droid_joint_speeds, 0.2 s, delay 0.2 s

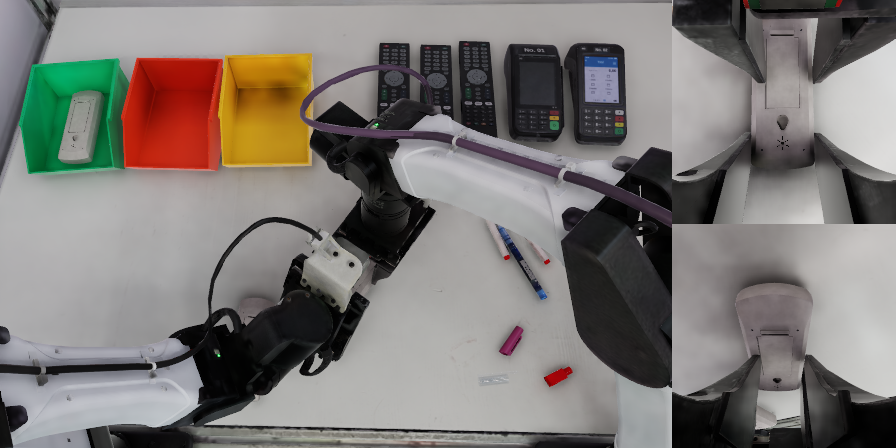R joints 45 120 90 -60 -1 79, 250 -7 35, -1 1 -100, -56 -83 0, 36. L joints -63 88 23 27 -23 -16, 202 33 19, 68 -47 -57, -58 -82 -1, 49. Camera 1 3 703, 42 4 -91, 2 -100 -4

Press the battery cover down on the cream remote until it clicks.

[0.00, 0.01, 0.00, -0.01, 0.01, 0.00, 0.58, 0.00, 0.00, 0.00, 0.00, 0.00, 0.00, 0.65]
